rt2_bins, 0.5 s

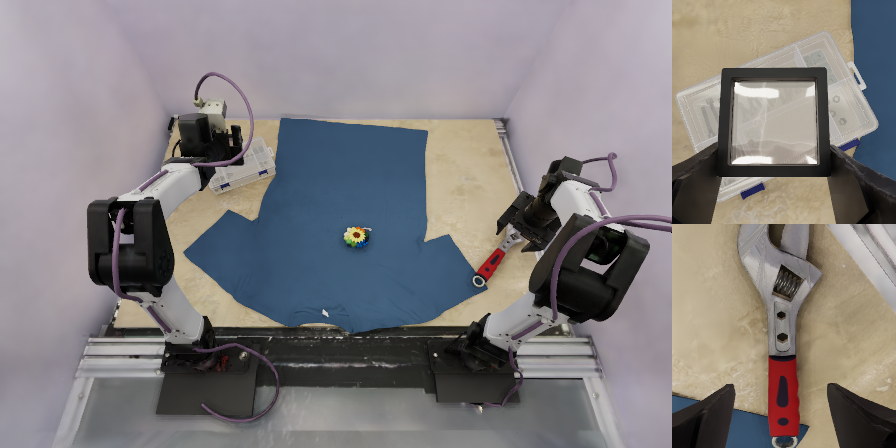R 276 -449 75, 16 -16 -97, -69 -73 0, 66. L 505 305 143, 85 0 -53, 0 -100 0, 69. Camera -110 11 855, 48 0 -88, 0 -100 0

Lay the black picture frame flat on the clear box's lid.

0 132 124 108 128 128 128 67 144 130 89 127 129 130 175
